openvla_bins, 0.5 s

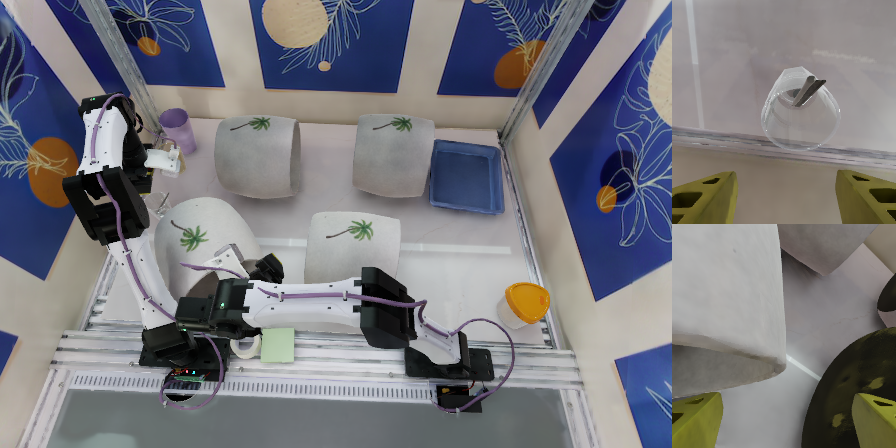R -171 98 818, 1 -41 91, 80 -54 -25, 64. L -493 -110 979, -10 52 85, 12 85 -51, 48. Camera 930, 1 -51 -86

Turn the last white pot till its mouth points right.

125 119 143 131 126 129 177 128 128 127 128 128 128 132
